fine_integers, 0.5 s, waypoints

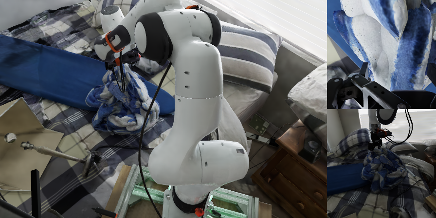R 491 442 231, 7 3 -100, -55 83 -1, 87. Camera -264 14 1067, 56 17 -81, 27 -96 -1
49054,44238,23116,-8887,29366,220,8720

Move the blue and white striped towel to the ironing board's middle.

49604,44734,21946,-8693,29254,419,3329
